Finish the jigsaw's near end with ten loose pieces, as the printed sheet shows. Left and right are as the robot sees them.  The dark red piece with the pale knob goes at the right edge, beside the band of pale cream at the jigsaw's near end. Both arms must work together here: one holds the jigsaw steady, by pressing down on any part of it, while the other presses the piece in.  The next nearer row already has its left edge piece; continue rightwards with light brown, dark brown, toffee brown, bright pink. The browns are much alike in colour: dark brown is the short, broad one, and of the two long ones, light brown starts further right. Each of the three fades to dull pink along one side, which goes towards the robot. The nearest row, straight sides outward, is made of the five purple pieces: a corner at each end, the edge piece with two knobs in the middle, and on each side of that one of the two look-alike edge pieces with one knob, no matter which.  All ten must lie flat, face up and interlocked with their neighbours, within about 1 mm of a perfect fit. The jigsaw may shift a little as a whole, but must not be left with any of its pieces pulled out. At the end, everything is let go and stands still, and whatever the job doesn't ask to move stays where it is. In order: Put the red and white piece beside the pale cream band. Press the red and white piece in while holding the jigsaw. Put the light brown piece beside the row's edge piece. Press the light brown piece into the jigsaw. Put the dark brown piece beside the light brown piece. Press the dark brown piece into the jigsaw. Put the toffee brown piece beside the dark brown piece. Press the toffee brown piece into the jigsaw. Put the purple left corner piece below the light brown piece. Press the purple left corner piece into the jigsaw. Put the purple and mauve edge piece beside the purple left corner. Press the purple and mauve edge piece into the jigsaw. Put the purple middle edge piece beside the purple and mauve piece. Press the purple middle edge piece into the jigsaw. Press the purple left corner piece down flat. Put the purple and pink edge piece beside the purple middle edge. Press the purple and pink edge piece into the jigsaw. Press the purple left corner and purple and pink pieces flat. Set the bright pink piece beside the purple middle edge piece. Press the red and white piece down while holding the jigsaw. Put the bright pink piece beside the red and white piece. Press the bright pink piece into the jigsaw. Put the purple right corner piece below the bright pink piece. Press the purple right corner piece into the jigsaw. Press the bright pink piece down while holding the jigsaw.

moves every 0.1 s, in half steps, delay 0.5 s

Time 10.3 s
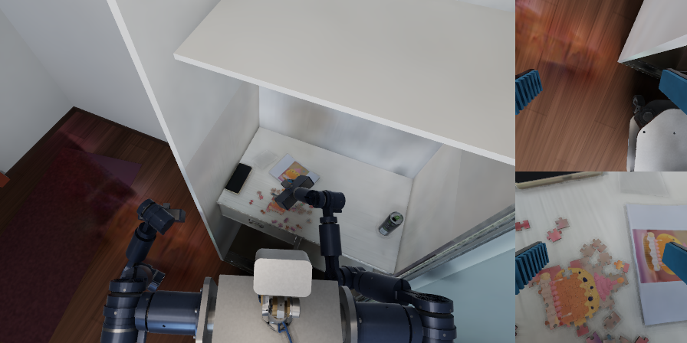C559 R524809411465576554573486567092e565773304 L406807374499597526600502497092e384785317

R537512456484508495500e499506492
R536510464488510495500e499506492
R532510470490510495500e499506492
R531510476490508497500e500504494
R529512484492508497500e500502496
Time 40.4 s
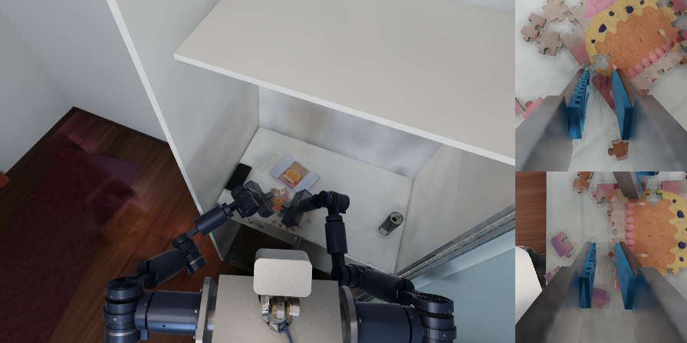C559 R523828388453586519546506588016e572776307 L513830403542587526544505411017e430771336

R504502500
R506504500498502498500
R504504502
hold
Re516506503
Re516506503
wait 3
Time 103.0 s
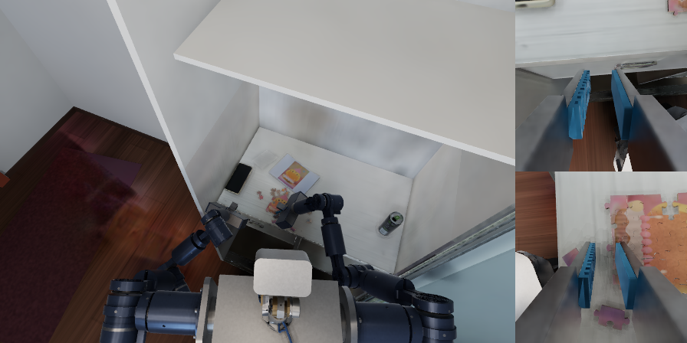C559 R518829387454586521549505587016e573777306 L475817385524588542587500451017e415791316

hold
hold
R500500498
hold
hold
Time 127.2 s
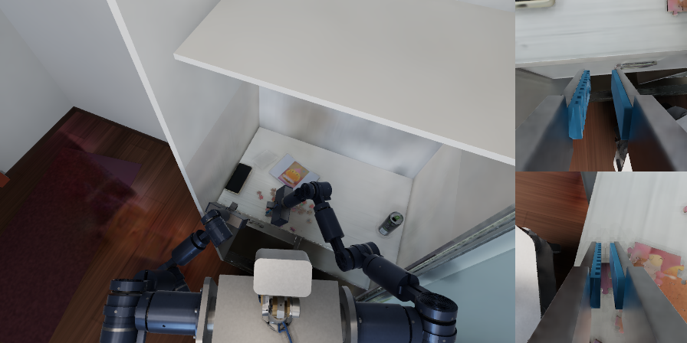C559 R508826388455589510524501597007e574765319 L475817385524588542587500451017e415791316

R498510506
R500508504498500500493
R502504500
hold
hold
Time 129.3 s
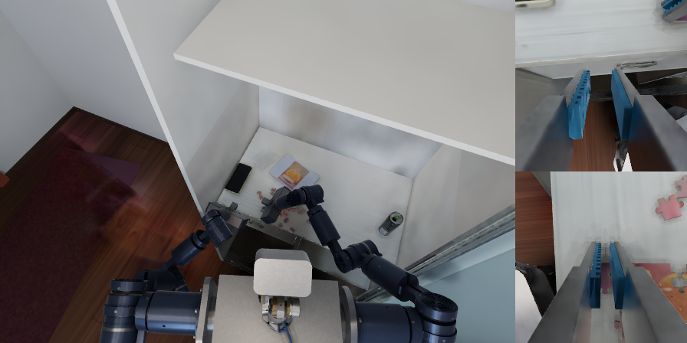C559 R503829394459588523549501587007e573765318 L475817385524588542587500451017e415791316

hold
hold
hold
hold
R502502500
R504502502
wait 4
R500498500500500500514
R500498500500500500509
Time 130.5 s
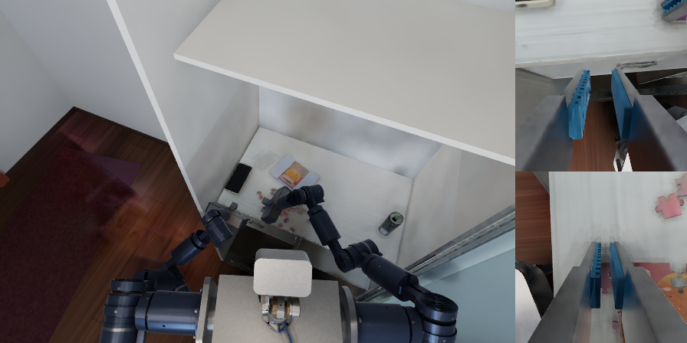C559 R504830394459588522548500587007e574765318 L475817385524588542587500451017e415791316

hold
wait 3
R498494502
R496490506
R497492488496500502500
R498498466488498505500
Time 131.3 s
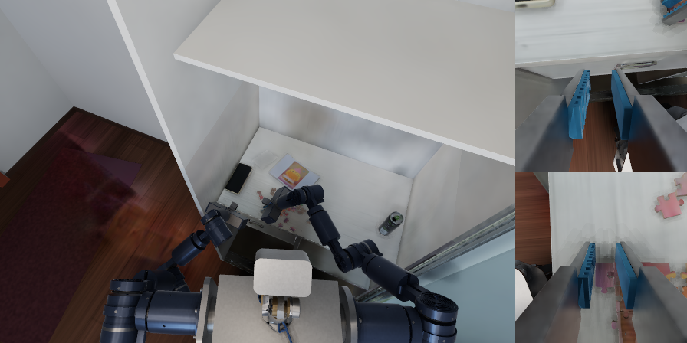C559 R504830394459588523548500587016e574765318 L475817385524588542587500451017e415791316

R499504478492498503500
R502508494
R502504498
hold
Re508500503
Re508500505
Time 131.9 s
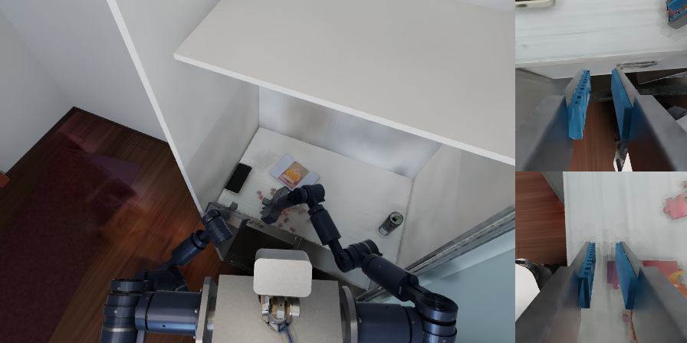C559 R503828391457588519548505588016e574765318 L475817385524588542587500451017e415791316

hold
hold
hold
R500502500
R500506500
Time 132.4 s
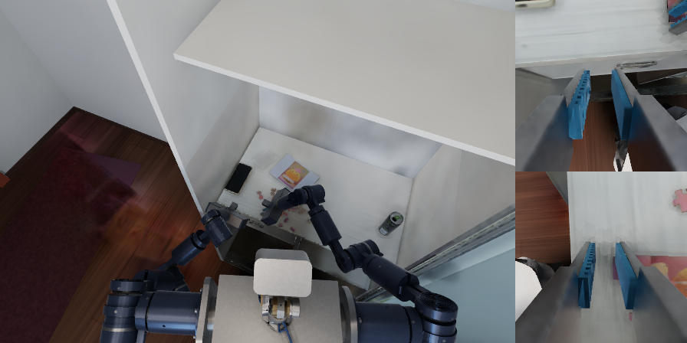C559 R503829391457588518548506588016e574766318 L475817385524588542587500451017e415791316

R502508498
R502506498
R500504498
hold
hold
hold
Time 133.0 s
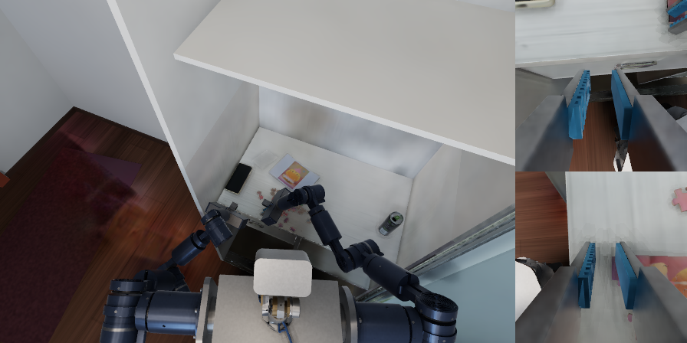C559 R504830391457588518548506588016e575766318 L475817385524588542587500451017e415791316

R500502500
hold
hold
R500502500
R502504500
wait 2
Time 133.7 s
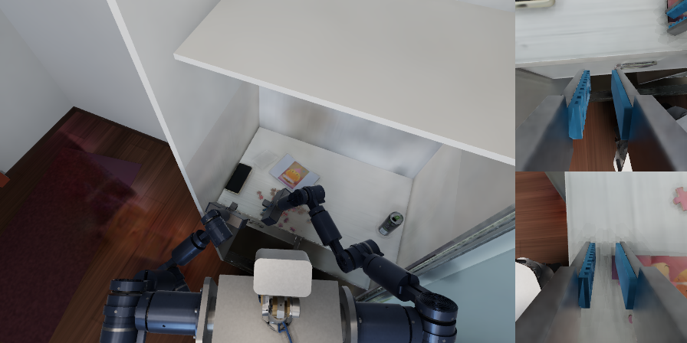C559 R504830391456588518548506588016e575766318 L475817385524588542587500451017e415791316

hold
hold
hold
hold
R500502502
hold
R500500502
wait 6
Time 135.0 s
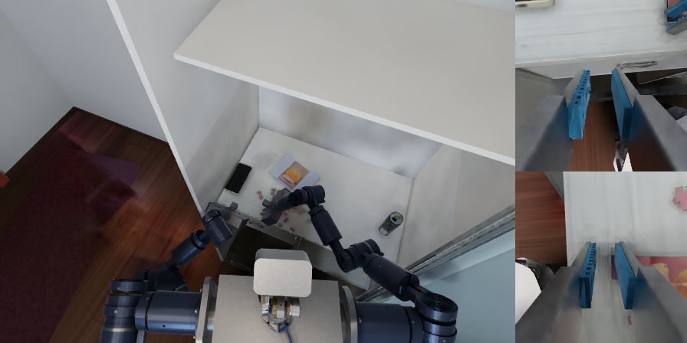C559 R504830391456588518548506588016e575766318 L475817385524588542587500451017e415791316

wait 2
R498496504502500502500
R497488510
R512482501506500498500
R525478490510500495500
R547488481506500496500
R564500474
R557504480
R541506485
R529508488
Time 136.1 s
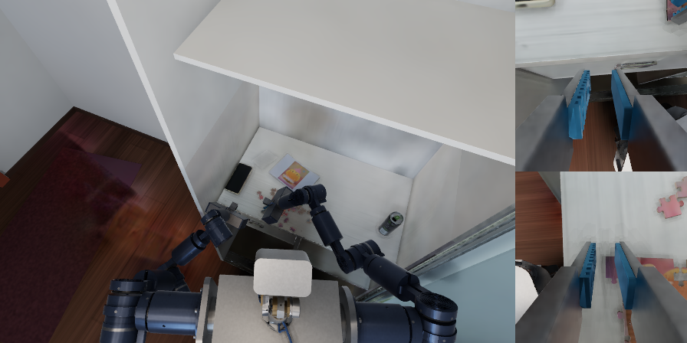C559 R504827392456587521548503588016e576767318 L475817385524588542587500451017e415791316

R522512493498500498500
R510508497
hold
hold
hold
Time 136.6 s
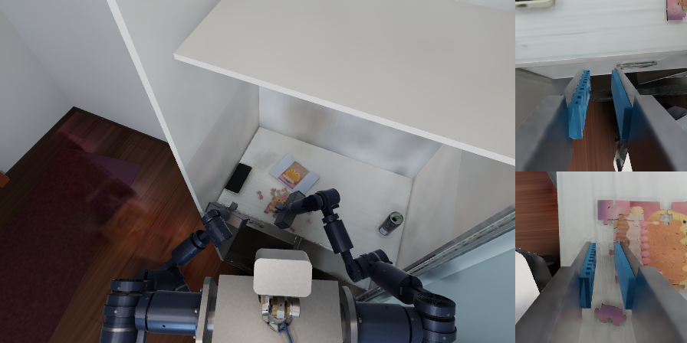C559 R518827387458588523548500588016e585777313 L475817385524588542587500451017e415791316

R499494490500486502500
R497490482500472502500
R496494474500458500500
R494496466500446500500
R498498470500454502500
R498498474502462502500
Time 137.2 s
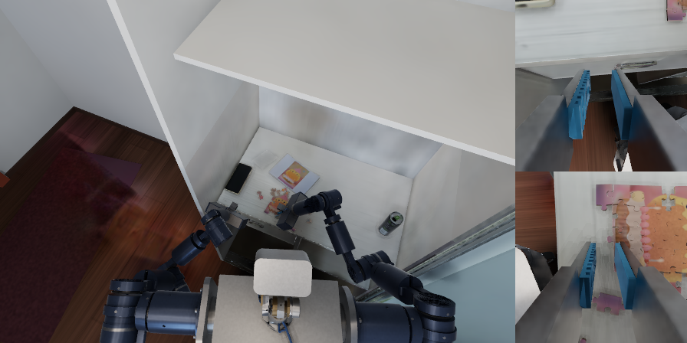C559 R520828386458588521546500589016e587778312 L475817385524588542587500451017e415791316

R499504478502474502500
R501510484502484502500
R501510492500492500500
R500508500
R500504502
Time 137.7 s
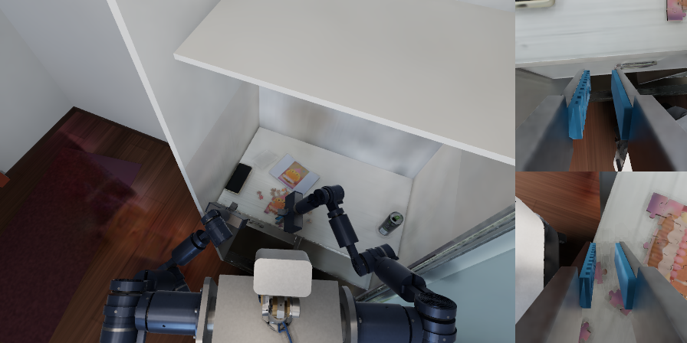C559 R519827378452588503506500600016e590775317 L475817385524588542587500451017e415791316

R500500502
hold
hold
R496504500500498500500
R496508500498496498500
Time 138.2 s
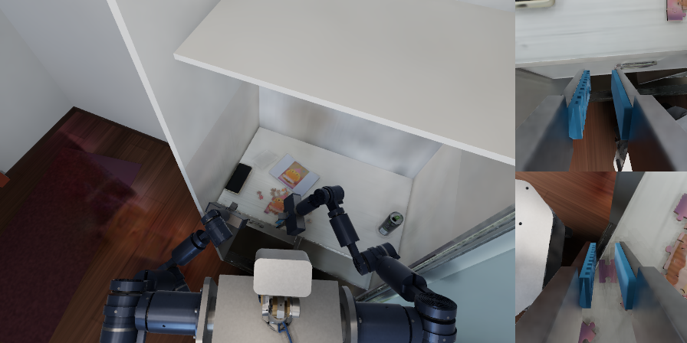C559 R520829375452588498495500600016e591774318 L475817385524588542587500451017e415791316

R496508502
R496504502
hold
R500502500
hold
hold
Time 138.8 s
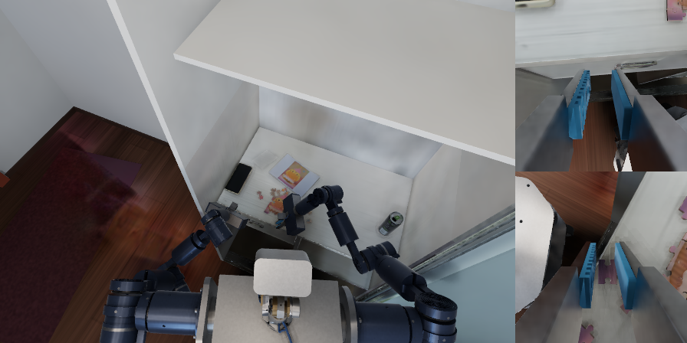C559 R519830375453588496494501600016e591773319 L475817385524588542587500451017e415791316

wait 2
R498500500500500500484
R500500502500500500484
R500498500500500500493
R500500500500500500493
R500500500500500500493
hold
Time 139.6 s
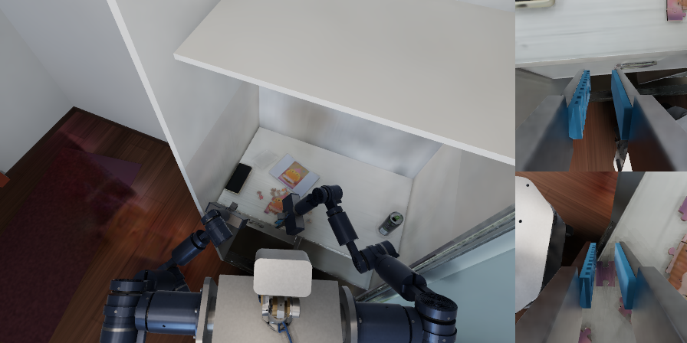C559 R519831375453588496494501600016e590773319 L475817385524588542587500451017e415791316

R498492506
R497486510502500502493
R487478521502514502493
R482474529498530500493
R473484544498544498493
R466494556500556498493
R469498550502550500493
R476500538502540500493
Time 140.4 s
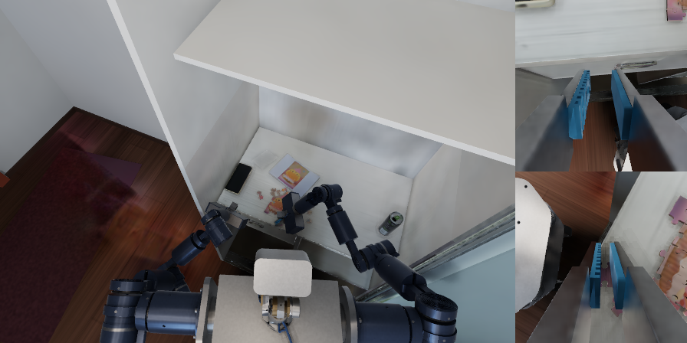C559 R518829377452588498496500600008e589772320 L475817385524588542587500451017e415791316

R483506523502526502493
R491510515502516502493
R494510506500510500493
R496508502
hold
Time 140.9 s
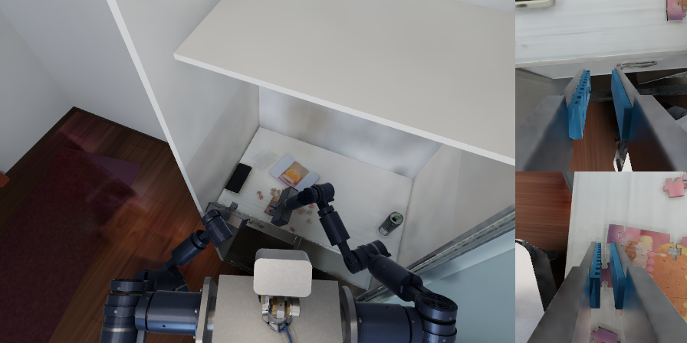C559 R511826389457588518539500592008e582770318 L475817385524588542587500451017e415791316

hold
hold
hold
R500504502
R498508502500502500493
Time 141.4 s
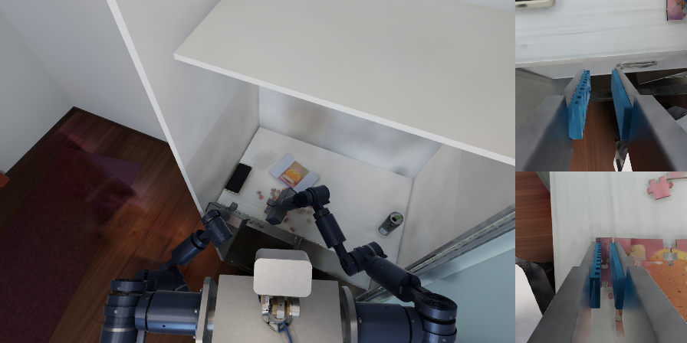C559 R509828392459588524549500587008e579770317 L475817385524588542587500451017e415791316

R496504500
R498502500
hold
hold
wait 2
R500502500498502500493
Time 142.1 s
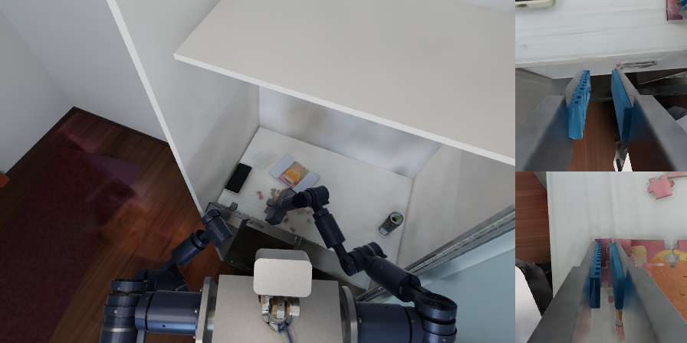C559 R509829393459588524550500587008e579770317 L475817385524588542587500451017e415791316

hold
hold
hold
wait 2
R500500500
R498498500500502498493
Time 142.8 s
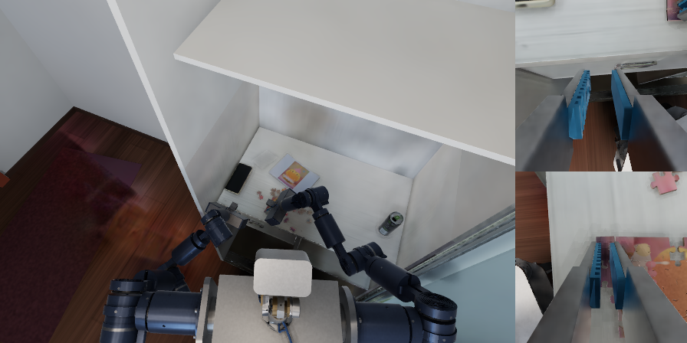C559 R509830392459588523551501586008e578770317 L475817385524588542587500451017e415791316

hold
hold
hold
hold
R500498500500500500514
R500498500500500500509
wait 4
